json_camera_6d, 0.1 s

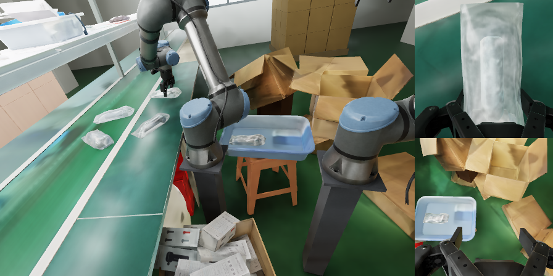R 558 -458 680, 25 40 88, 96 5 -29, 87. L -256 -295 1331, -1 78 63, 34 -59 73, 78. Camera 543, -14 -80 -58
{"right": {"position": [0.558, -0.458, 0.680], "rotation": [0.158, -0.916, 0.368, 0.956, 0.049, -0.288], "gripper": 0.087}, "left": {"position": [-0.256, -0.295, 1.331], "rotation": [-0.939, -0.225, 0.260, 0.344, -0.586, 0.733], "gripper": 0.078}}

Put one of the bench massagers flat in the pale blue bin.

{"right": {"position": [0.558, -0.458, 0.680], "rotation": [0.158, -0.916, 0.368, 0.956, 0.049, -0.289], "gripper": 0.087}, "left": {"position": [-0.259, -0.307, 1.323], "rotation": [-0.939, -0.227, 0.258, 0.343, -0.588, 0.732], "gripper": 0.038}}
